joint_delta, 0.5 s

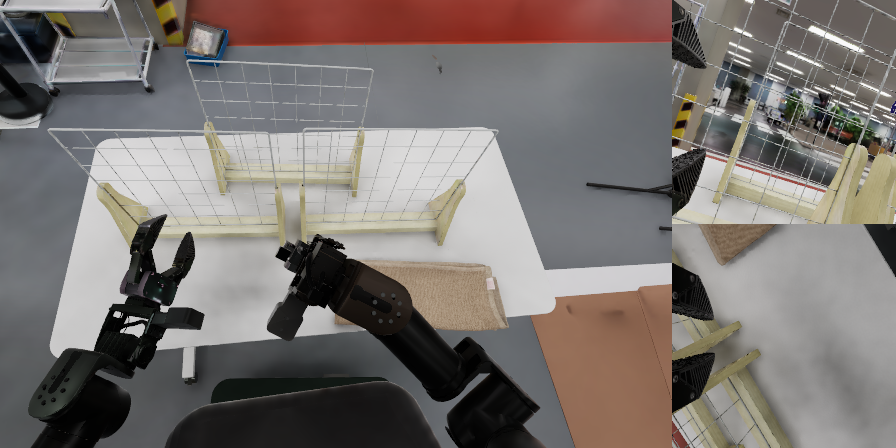R joints -21 -15 41 -114 81 -18 90, 428 8 124, 45 13 -88, 36 88 32, 31. L joints 25 35 -5 -116 -42 3 12, 474 260 185, 98 -19 0, -7 -35 -93, 74. Camera 135 -5 866, 44 -8 -89, -3 -100 7

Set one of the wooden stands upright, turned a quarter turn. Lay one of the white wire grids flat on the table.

R361520598618456446509501 L486540485492394530491500
